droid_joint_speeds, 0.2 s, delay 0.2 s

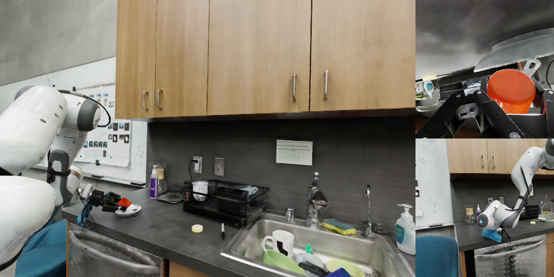R joints 26 36 20 -111 -88 97 158, 581 244 179, 66 -67 -34, 75 63 23, 51. Camera -162 -544 517, 91 42 0, 42 -91 2

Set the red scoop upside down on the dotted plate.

[0.00, 0.00, 0.00, 0.00, 0.00, 0.00, 0.00, 0.88]
